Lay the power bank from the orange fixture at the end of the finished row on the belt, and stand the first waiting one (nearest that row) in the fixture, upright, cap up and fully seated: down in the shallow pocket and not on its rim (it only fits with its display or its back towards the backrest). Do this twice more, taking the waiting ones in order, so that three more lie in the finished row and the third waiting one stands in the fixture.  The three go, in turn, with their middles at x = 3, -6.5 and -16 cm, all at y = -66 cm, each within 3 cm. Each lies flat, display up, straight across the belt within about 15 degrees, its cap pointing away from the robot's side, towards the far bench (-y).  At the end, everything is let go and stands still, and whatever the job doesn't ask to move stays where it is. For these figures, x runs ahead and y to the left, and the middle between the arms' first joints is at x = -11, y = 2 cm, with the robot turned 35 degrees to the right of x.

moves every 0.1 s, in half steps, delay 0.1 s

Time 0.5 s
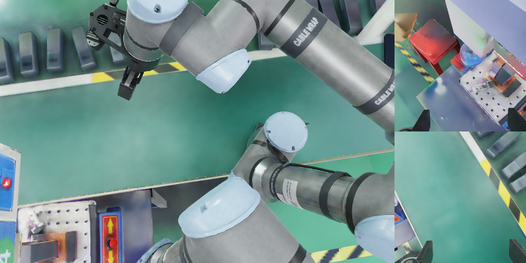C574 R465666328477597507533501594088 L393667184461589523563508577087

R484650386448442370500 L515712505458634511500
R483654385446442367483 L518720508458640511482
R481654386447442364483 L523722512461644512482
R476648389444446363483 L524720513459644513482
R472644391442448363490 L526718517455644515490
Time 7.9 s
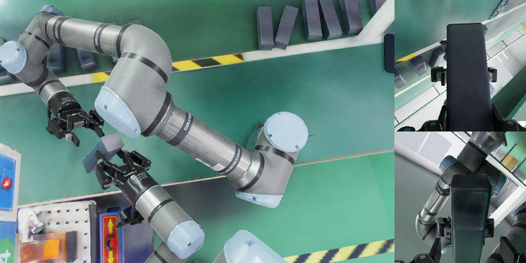C574 R430707302566479427567560544071 L441699295432525569433441455050

hold
hold
hold
hold
hold
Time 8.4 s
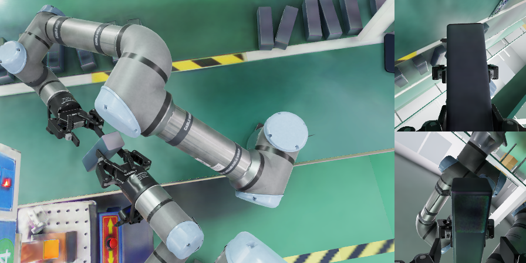C574 R430707302566479427567560544071 L442698296433525570433440457050

R507498491501498497500
R516496484
R532490464500496496500
R548486448
R550484447
R548484451
R533488466499498498460
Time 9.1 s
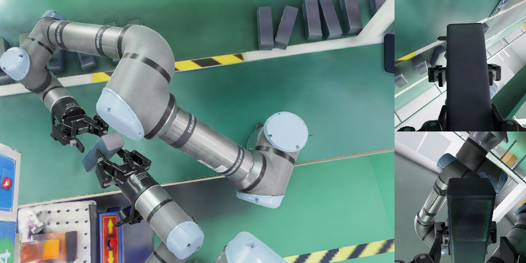C574 R434706298566478428568559545071 L442698296433525570433440456050

R520492479500500500460
R510496489500500500460
R504498495
R501500497500500500460 L500500500500500500520
R502500499500500500460 L499500498500500500520
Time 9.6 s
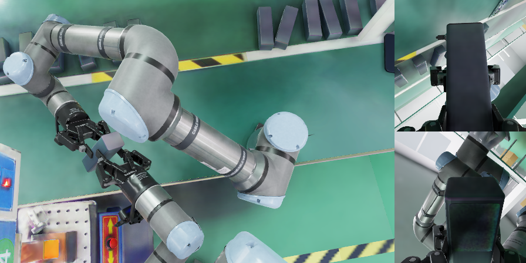C574 R438704294566478428568558545050 L442698296433525570433440456050

R497498507500500500460 L499500498500500500520
R494498513500500500460 L499500498500500500520
R483494531 L499500498500500500514
R476492549
R487504587497484511490 L497502499503496493500
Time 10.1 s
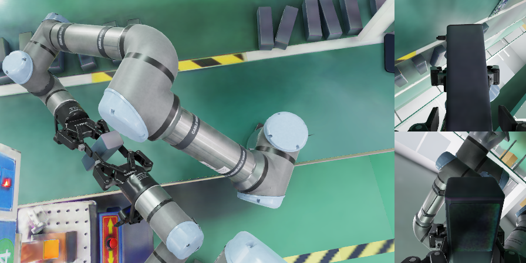C574 R437704295566478428568559545050 L442698296433525570433440456069

R500518621495470526490 L496506500507494484500
R529548655491442547490 L489512504516484465500
R555574679489420564490 L482518508526478445500
R569596691487402575490 L474524511535466421500
R575610700485388581490 L469530514543456404500
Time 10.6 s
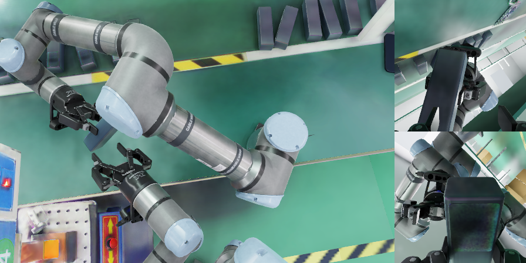C574 R439709314582489444546570554050 L440699296433529568428452449069

R575612700487380584490 L467532515547446391500
R575610700487376584490 L466534518547440384500
R570598696489384583490 L468534517546434382500
R565586692490392581490 L469534518545430380500
R558570680494406576490 L470532516541426380500
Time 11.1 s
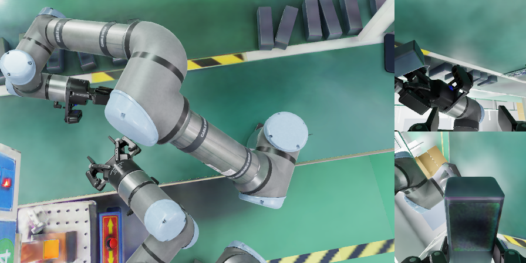C574 R451726343596529499476580555050 L435705299438552559434508425069

R554558670495418573490 L472530516538424380500
R548544660498428567490 L474528515536422381500
R542536649498436564490 L477526516533420380500
R542526640499442561490 L479522515528424390500
R540520634498446559490 L481520516523428398500
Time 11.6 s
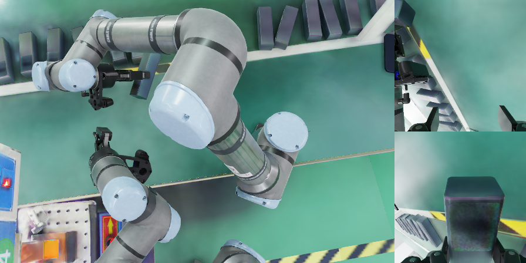C574 R458736369570563534428562531050 L431710301457574551487551415069

R547522637495450561490 L487514513516442418500
R551524640491454563490 L489512509512454437500
R554530657486452574490 L494508506508470458500
R556536672481450581490 L496504505505482476500
R546538668485452576490 L498502504502492487500
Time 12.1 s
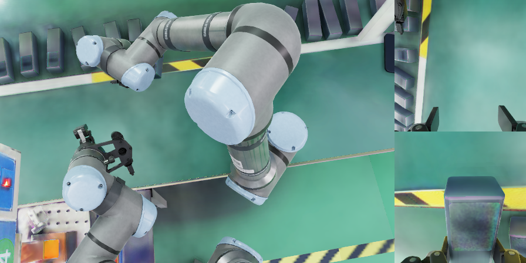C574 R465742390534584543406534508050 L429712303475584548533554423069

R538540659492454570490 L498502501501496495500
R525544620499466549490
R516550586503476533490
R510556552503486517490
R505556532501492509490
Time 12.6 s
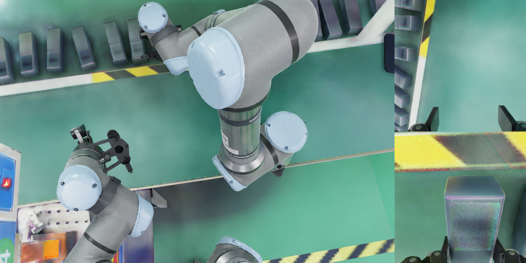C574 R470749411497591541401503487050 L428712303477584548537554424069

R503548517
R502538511
R501526506500500500514
R502516503500500500508
R501510502500500500508
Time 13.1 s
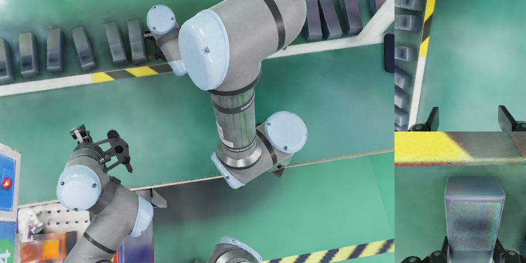C574 R470755414494591541401500484050 L428712303477584548537554424069

R501506502500500500508
R502504499500500500508
R502504499
hold
hold
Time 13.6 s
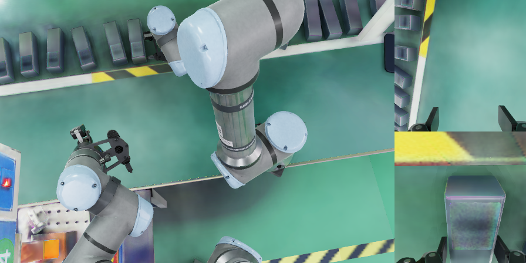C574 R470756414493591541401500484058 L428712303477584548537554424069

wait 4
R500492500
R499484498
R501464497
R500444496
R528434497505502501500
R557430499512502500500
R614444507510506501500
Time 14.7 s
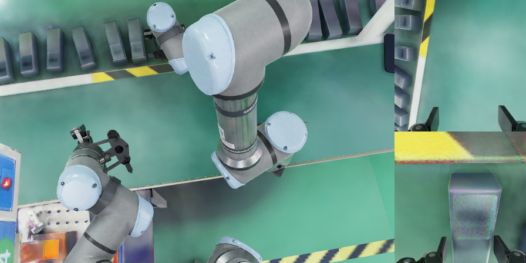C574 R472751414494591542401500485058 L428712303477584548537554424069

R661462516509508499500
R697476522503510501500
R717484525498510501500
R728492527497512499500
R732498530497512499500
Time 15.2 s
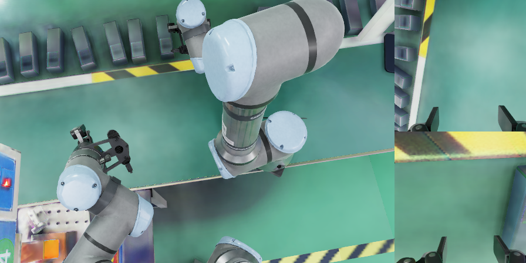C574 R495745416495589544401500489058 L428712303477584548537554424069

R733500529497512499500
R736498529498512501500
R736500529498514501500
R735504528498514501500
R718510526498512501500
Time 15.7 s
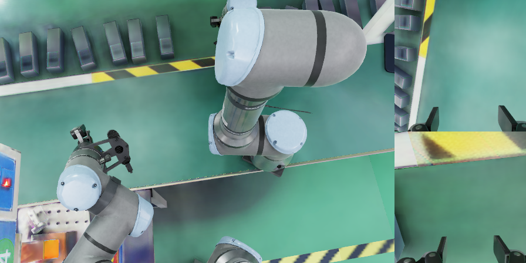C574 R531745421498590543400500495058 L428712303477584548537554424069

R702516522498512501500
R661516516498508501500
R625516512498506501500
R581512508
R550508505
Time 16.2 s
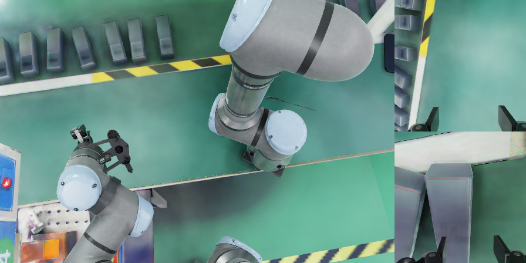C574 R557747424500591542400500500058 L428712303477584548537554424069

R525504504
R513502502
R505500501
hold
hold
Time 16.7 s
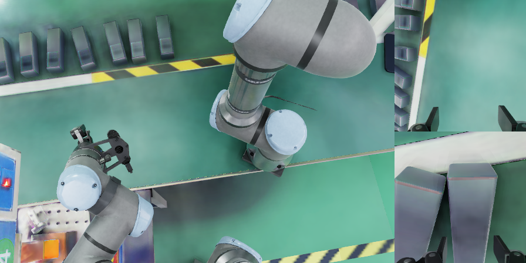C574 R563748425500591542400499501058 L428712303477584548537554424069

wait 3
R496506498
R493514492
R492516491
R492522491
R494522494
R497520495
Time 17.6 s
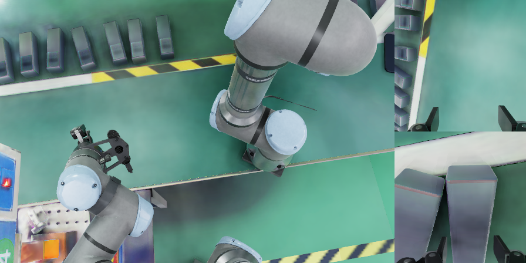C574 R563750424500591542400499501058 L428712303477584548537554424069

R498516497
R498514497
R499512498
R499510498
R499510498
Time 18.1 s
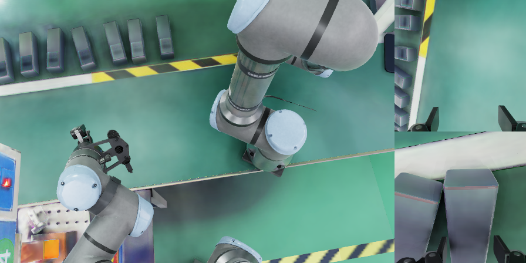C574 R562752424500591542400499501058 L428712303477584548537554424069

R499508498
R499508498
R499508498
R498510497
R498510497
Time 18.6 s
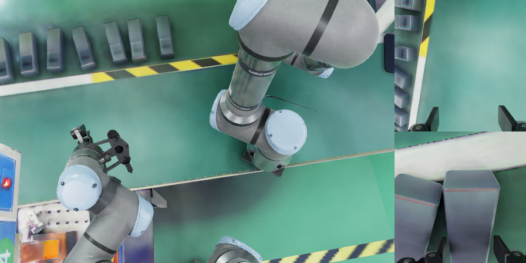C574 R562753424500591542400499501058 L428712303477584548537554424069

R498510497
R501510497
R501508497
R496506498
R493506497
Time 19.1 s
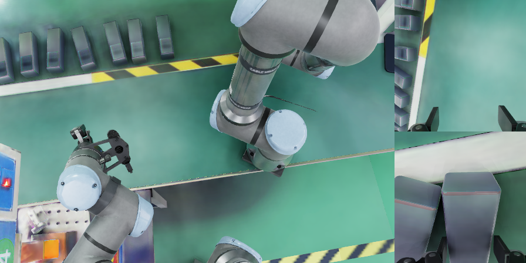C574 R562754424500591542400499501058 L428712303477584548537554424069

R490504499
R487504498
R495502499
R501504497
R503508498
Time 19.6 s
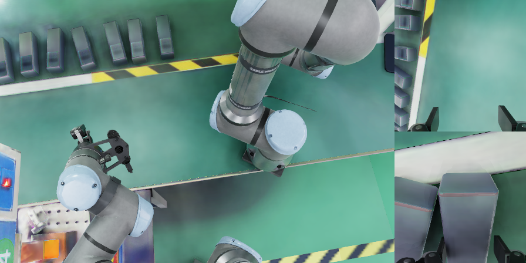C574 R561755424500591542400500501058 L428712303477584548537554424069

R503512498
R503514498
R501516497
R501514497
R499510498
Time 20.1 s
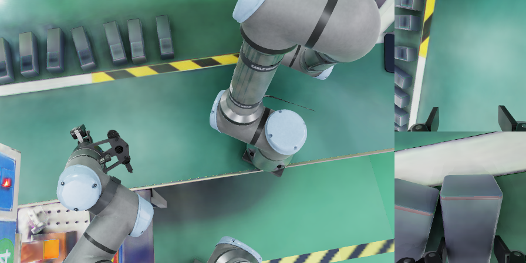C574 R562756424500591542400500501058 L428712303477584548537554424069

R499506498
R499504498
hold
hold
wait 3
R502500499500500500460
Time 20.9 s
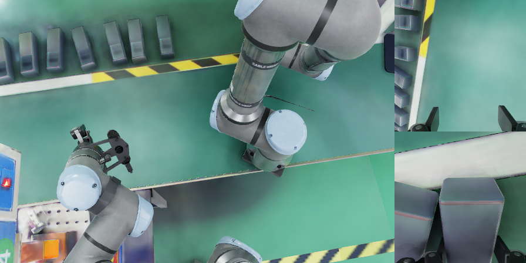C574 R562757424500591542400499501058 L428712303477584548537554424069

R502498499500500500460
R502498499500500500460
hold
R500490500500500500460
R500482500502500499460
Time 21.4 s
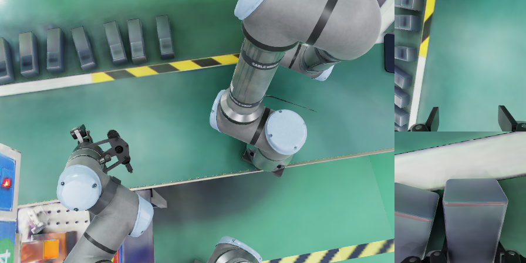C574 R562757424500591542400499501050 L428712303477584548537554424069

R497458499502500499460
R493438500
R453418479503484493490
R414404461506470487490
R367410433509452480490
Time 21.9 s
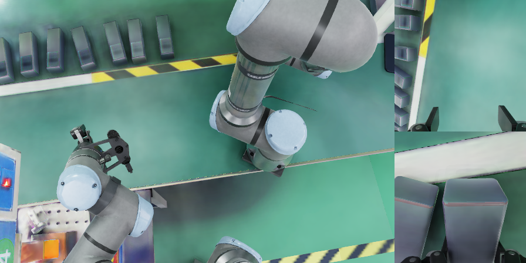C574 R560751423500591542400500499050 L428712303477584548537554424069

R332424409513438476490
R310442392516428476490
R297456381517422478490
R291466375518418483490
R289474372517414485490
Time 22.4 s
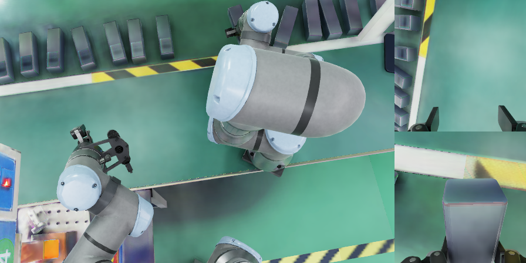C574 R535740410495588548406512468050 L428712303477584548537554424069

R287480368517412490490
R288484366516410493490
R288488363517406497490
R290490357517406497490
R294490353519404500490
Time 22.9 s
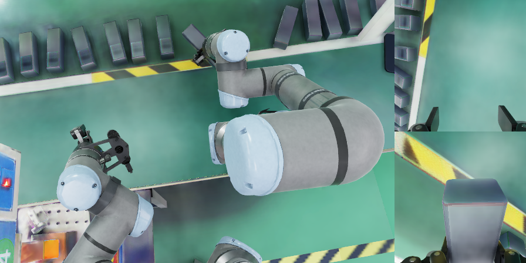C574 R503737390477584549431521431050 L428712303477584548537554424069

R297492346520404502490
R303490338521402508490
R308490330523402512490
R315486322525400518490
R321486316526400524490
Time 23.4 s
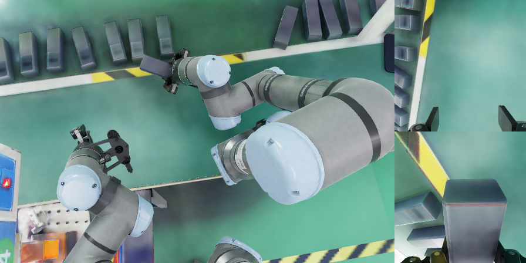C574 R472736367452579539472529408050 L428712303477584548537554424069

R327484307528396532490
R335482300529394536490
R347478293530394543490
R359474286529396545490
R383464311523416540490
